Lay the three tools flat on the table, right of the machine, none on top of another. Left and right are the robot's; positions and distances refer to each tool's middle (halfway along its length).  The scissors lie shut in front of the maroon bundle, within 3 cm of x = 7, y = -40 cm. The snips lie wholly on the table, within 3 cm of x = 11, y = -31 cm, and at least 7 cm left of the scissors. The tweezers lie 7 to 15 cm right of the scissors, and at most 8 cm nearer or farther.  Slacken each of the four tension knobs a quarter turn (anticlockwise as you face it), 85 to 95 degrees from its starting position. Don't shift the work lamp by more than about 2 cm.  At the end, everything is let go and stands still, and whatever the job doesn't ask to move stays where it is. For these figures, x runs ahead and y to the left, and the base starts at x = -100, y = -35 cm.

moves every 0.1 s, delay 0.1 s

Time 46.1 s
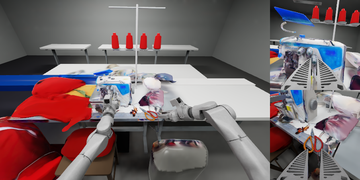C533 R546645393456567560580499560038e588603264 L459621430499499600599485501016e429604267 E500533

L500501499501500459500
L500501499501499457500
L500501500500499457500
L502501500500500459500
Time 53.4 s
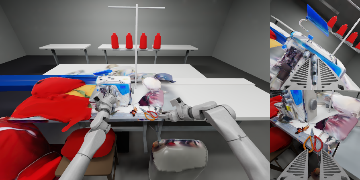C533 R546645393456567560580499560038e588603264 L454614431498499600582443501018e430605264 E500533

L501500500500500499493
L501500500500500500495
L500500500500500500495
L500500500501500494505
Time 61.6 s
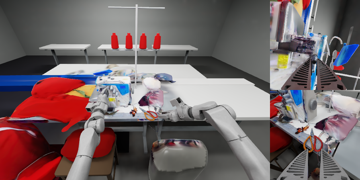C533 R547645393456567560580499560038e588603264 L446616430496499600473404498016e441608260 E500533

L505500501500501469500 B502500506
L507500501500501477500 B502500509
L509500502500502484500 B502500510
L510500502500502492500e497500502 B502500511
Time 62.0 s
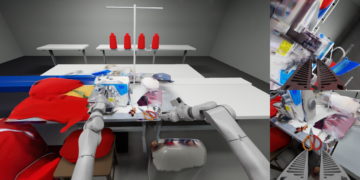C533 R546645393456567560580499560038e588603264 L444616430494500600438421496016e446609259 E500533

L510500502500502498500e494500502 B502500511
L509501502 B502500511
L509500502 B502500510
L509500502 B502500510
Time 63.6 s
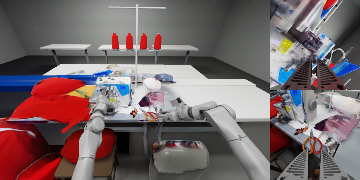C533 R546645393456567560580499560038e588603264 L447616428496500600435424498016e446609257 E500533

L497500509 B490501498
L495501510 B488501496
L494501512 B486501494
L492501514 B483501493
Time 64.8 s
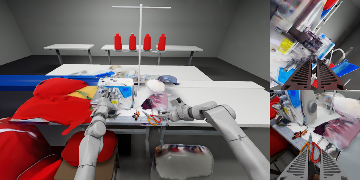C532 R544642396455567560579499561038e587600267 L451613423498500600435424499013e447608253 E500533

L500500500500500500495 B500500500
L500500500500500500495 B500500500
L500500499500500500496
hold
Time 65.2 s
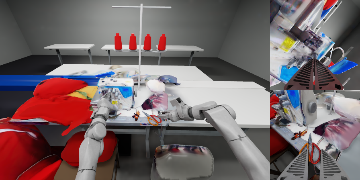C532 R545642395455567560580499561038e587600267 L452613421498500600435424499000e448608249 E500533

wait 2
L500500498500500500505
L500500496
L499502495500500500514
L498503495500500500512e485500496
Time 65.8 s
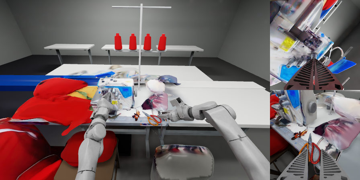C532 R545642395455567560580499561038e587600267 L451612420498500600435424499002e448608248 E500533

L497502496500500500520e481500498
L491504498499500501514
L495502499500500500508
L498501500
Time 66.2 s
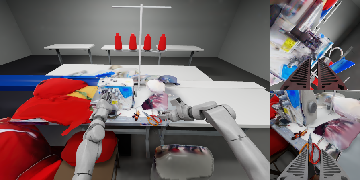C532 R545642395455567560580499561038e587600267 L451613418499500600435424499022e444608247 E500533

hold
hold
hold
hold
hold
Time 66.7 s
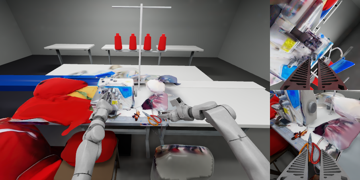C532 R545642395455567560580499561038e587600267 L451613418499500600435424499023e444608247 E500533

hold
L499501491
L500501483
L516505479499500500512
L534509479499500500512
L540512484499499500515e510500490
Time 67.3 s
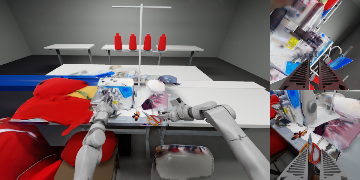C533 R545642395455567560580499561038e587600267 L455614412499500600435424499030e445608242 E500533

L539513488499499500511e507500496
L531513492499500501511
L526512493499500501507
L518508495499499501506
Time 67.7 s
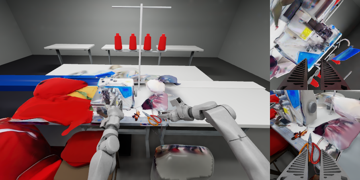C533 R545642395455567560580499561038e587600267 L470617408499499600435424499045e449608239 E500533

L512507497
L505504499e493501504
L502503500e491501504
L497500501
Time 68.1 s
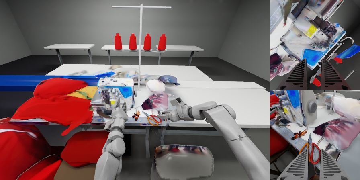C533 R545642395455567560580499561038e587600267 L475619406499500600435424499048e450608240 E500533

L499498501
hold
hold
hold
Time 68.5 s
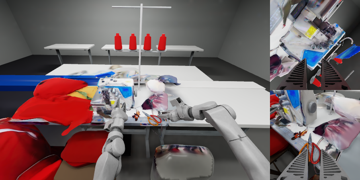C533 R545642395455567560580499561038e587600267 L475619406498500600436424499048e449608240 E500533

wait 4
L491499503
L483497505500501501500
L468493509501501503495
L459489511501501503495
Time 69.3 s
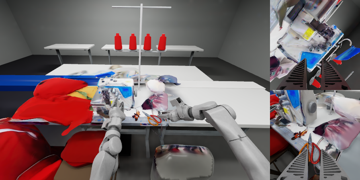C533 R545642395455567560580499561038e587600267 L469618408498501600436423500048e446608240 E500533

L458488512501501503490
L462487512501501504490
L474491516500501503490
L485493519500500502490
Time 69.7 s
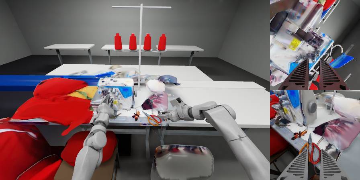C533 R545642395455567560580499561038e587600267 L453614412499500600440420500033e438608242 E500533

L494497517501500501493
L497500513
L499501507
L499500503
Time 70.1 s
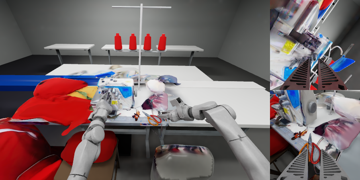C533 R545642395455567560580499561038e587600267 L451613418499500600441419499024e436607248 E500533

hold
hold
L499502500
hold
hold
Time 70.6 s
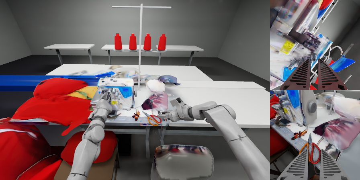C533 R545642395455567560580499561038e587600267 L450613418499499600441419499024e436607248 E500533

hold
L500501502
L500501504
L500500505
L500500504
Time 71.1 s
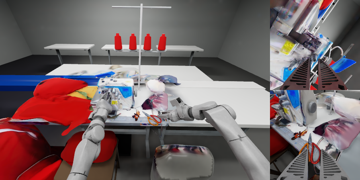C533 R545642395455567560580499561038e587600267 L450613419499500600441419499024e436607249 E500533

L500500503
L500500503
L500500504
L500500504
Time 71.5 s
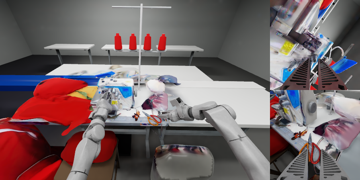C533 R545642395455567560580499561038e587600267 L450614420499500600441419499024e436607250 E500533

L500499504
L500499503
L500500503
L500501503
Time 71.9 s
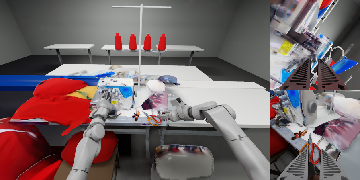C533 R545642395455567560580499561038e587600267 L450613421499500600441419499024e436607251 E500533

L500500503
L500499503
L500500504
L500500504
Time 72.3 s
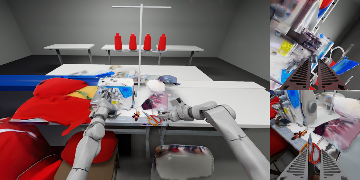C533 R545642395455567560580499561038e587600267 L450613422499500600441419499024e436607252 E500533

L500500503
L500500502
L500500502500500500495
L500500501500500500495
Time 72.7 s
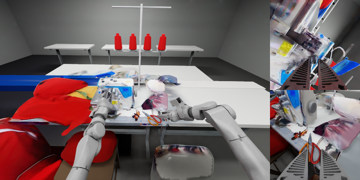C533 R545642395455567560580499561038e587600267 L450613423499500600441419499023e436607253 E500533

L500500501500500500490
L500500501500500500491
L501500500499500500493
L501501500499500500495
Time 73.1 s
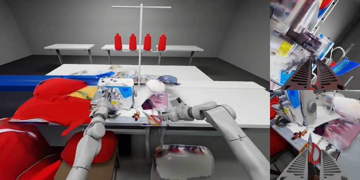C533 R545642395455567560580499561038e587600267 L450613423499500600441419499016e436607253 E500533

L500500500500500500495
L500500501500500497505
L500500501500500495500
L500501500500500495500
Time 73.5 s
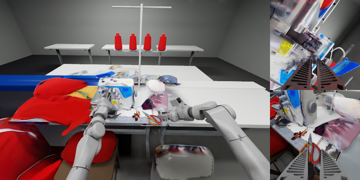C533 R545642395455567560580499561038e587600267 L450613423499500600439421499016e436607253 E500533

L500501500500500495500
L500500500500500497500
hold
L500501500500500499514
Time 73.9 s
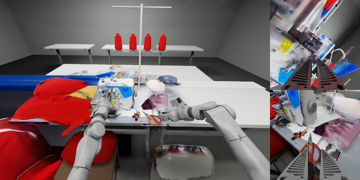C533 R545642395455567560580499561038e587600267 L450613423499500600435424499016e437607253 E500533

L500500500500500499509
L500501500500500500505
hold
hold
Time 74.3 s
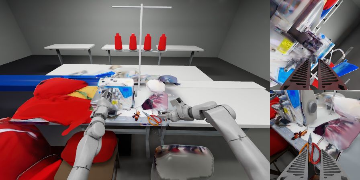C533 R545642395455567560580499561038e587600267 L450613423499500600434424499024e437607252 E500533

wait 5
L500501491
L499501482
L499501468499500500512
L499502459499500500512
L497505460499500500517
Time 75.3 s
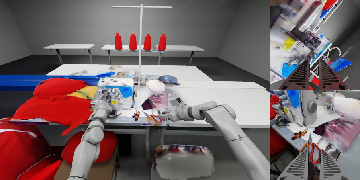C533 R545642395455567560580499561038e587600267 L451612414499499600434425499032e437607244 E500533

L497505466499500500512
L500502476500500500511
L500502484500500500506e506499483
L500501493e506500492
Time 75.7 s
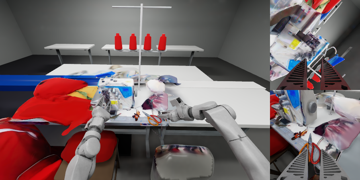C533 R545642395455567560580499561038e587600267 L450613402499500600434425499047e438607232 E500533

L501500498
hold
hold
hold
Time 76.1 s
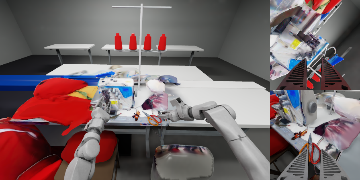C533 R545642395455567560580499561038e587600267 L450614401499500600434425499048e439607230 E500533

hold
hold
hold
hold
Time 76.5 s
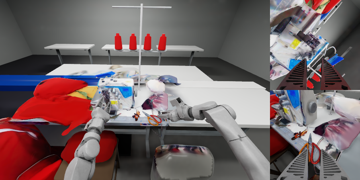C533 R545642395455567560580499561038e587600267 L450613401499500600434425499048e439607230 E500533

hold
hold
hold
hold
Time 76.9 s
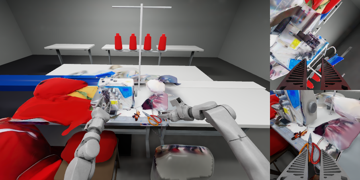C533 R545642395455567560580499561038e587600267 L450613401499500600434425499048e439607230 E500533

hold
hold
hold
hold
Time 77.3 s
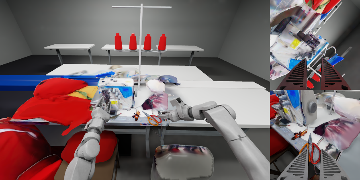C533 R545642395455567560580499561038e587600267 L450613401499500600434425499048e439607230 E500533

done
